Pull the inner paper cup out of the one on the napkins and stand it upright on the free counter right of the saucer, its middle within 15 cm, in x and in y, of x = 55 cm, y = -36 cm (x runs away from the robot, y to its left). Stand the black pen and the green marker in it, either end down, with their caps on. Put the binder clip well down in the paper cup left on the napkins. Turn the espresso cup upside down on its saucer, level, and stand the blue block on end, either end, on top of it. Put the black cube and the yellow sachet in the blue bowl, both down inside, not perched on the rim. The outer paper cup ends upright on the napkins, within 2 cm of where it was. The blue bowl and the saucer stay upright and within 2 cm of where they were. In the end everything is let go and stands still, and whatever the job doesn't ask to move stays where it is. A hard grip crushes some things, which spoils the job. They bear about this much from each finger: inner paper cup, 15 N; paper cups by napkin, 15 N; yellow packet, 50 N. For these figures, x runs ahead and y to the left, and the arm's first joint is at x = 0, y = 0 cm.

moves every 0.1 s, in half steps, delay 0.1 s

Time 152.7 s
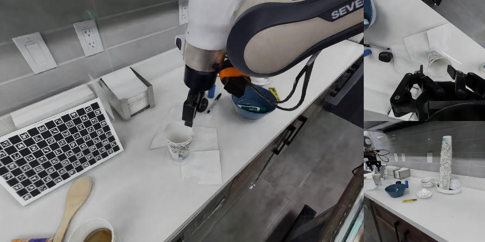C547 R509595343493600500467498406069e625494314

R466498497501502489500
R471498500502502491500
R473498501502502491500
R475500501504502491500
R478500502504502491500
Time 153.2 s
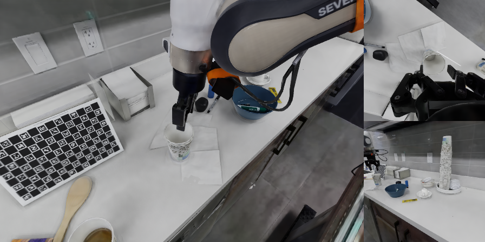C547 R504594339496600499467497406069e620497315

R478500502504502491500
R478500502502502491500
R481500505502504493500
R484502511504504493500
R487502514505504495500
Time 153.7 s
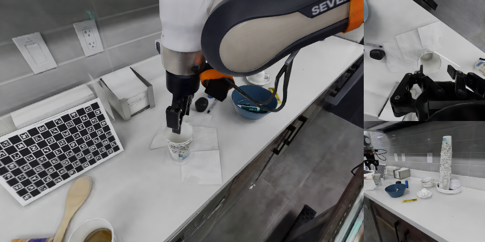C547 R501594336498600498467497406069e618499315

R492504517505502495500
R492504517505502495500
R495502518505502495500
R495502518505502495500
R494502514
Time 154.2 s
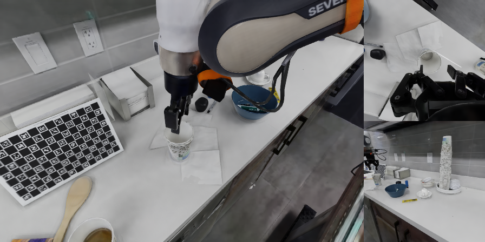C547 R501594337499600499467499406069e617499315

R494504510
R495502505
hold
hold
R504498499
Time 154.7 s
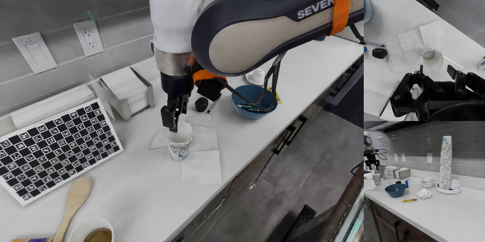C547 R500594338501600500466500406069e615501316

R504498499
R504498499
R504500499
R504500499
R504500499
R504500499
R504500499
R504500499
R504500499
R504500499
R504500499
R504500499
R504498499
R504498499
hold
R501512502500500500470
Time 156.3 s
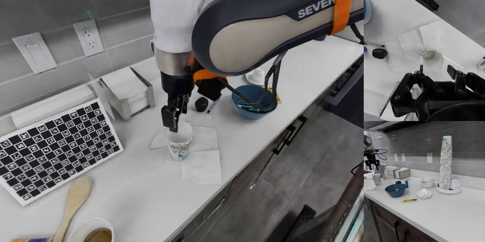C547 R500594338501600500466500406069e615501316

R499526504500500500470
R498540507500500500472
R494548508501500502482
R488544510499500504492
R484544511
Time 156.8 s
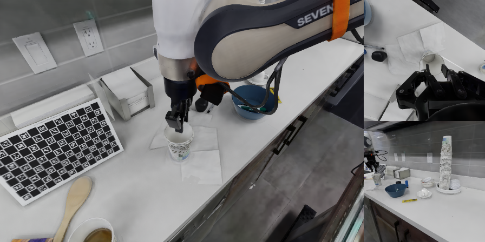C547 R502598338503600500466501406039e615501317

R482538511
R480536510
R480534510
R480526510
R482526509
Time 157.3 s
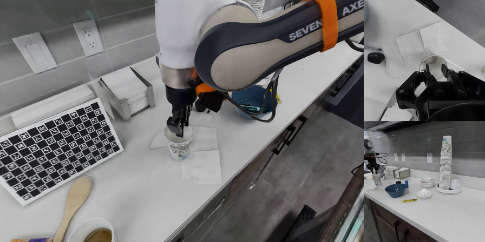C547 R503603338502600499466500406040e614502317

R482526509
R481528507
R481524507
R479520508
R480516510
